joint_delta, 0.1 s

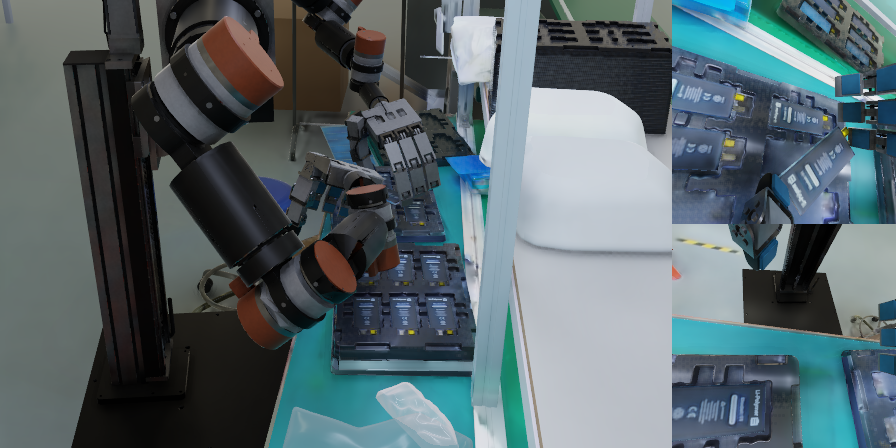R joints 129 -62 8 94 -61 23 -64, 216 -138 95, -37 -18 -91, -52 -77 36, 137, tips -101 -34 149, -160 -195 131, -132 -216 127, -102 -232 126. L joints -135 -71 -11 88 37 13 110, 400 67 74, 20 1 -98, 62 -77 12, 81, tips -102 49 144, -127 160 144, -89 159 142, -58 168 137. Torso joints 510. Base. Camera 139 -1597 872, 8 88 -47, 100 -9 0

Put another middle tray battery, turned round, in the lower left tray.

R500500500500500500500502t499499500i500500500m500500500r500501500 L543507510588493286536498t499499500i500500500m500500500r500500500 B500500500
